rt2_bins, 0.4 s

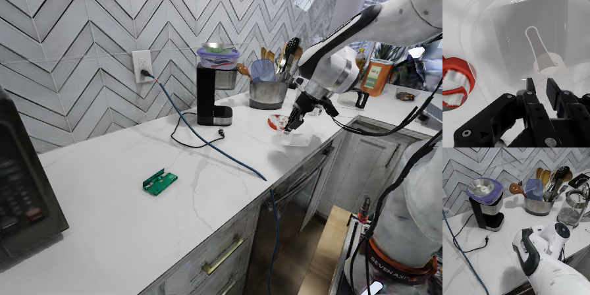R 403 -304 51, 32 15 -94, -43 90 0, 21. Camera 150 513 458, 49 -69 -53, -80 -60 5

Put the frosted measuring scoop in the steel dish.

0 128 128 128 128 128 128 203
